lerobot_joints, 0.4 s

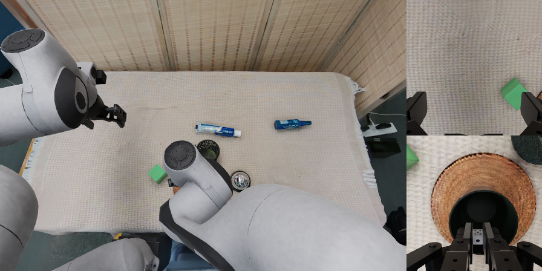R joints 37 -2 14 -154 3 152 -12, 261 68 110, -1 1 -100, 27 -96 -1, 10. L joints 30 -26 -19 -146 -9 120 -33, 393 317 278, -1 0 -100, 10 -99 0, 85. Camera 133 3 876, 37 3 -93, 6 -100 -1
{"right_j1.pos": 37.0, "right_j2.pos": -2.3, "right_j3.pos": 13.8, "right_j4.pos": -154.2, "right_j5.pos": 2.6, "right_j6.pos": 151.9, "right_j7.pos": -12.2, "right_grip.pos": 11, "left_j1.pos": 29.6, "left_j2.pos": -25.8, "left_j3.pos": -18.6, "left_j4.pos": -146.2, "left_j5.pos": -9.3, "left_j6.pos": 120.5, "left_j7.pos": -33.5, "left_grip.pos": 100}

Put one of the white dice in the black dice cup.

{"right_j1.pos": 36.9, "right_j2.pos": -2.9, "right_j3.pos": 13.1, "right_j4.pos": -154.3, "right_j5.pos": 1.3, "right_j6.pos": 151.6, "right_j7.pos": -11.4, "right_grip.pos": 0, "left_j1.pos": 29.6, "left_j2.pos": -25.8, "left_j3.pos": -18.6, "left_j4.pos": -146.2, "left_j5.pos": -9.3, "left_j6.pos": 120.5, "left_j7.pos": -33.5, "left_grip.pos": 100}
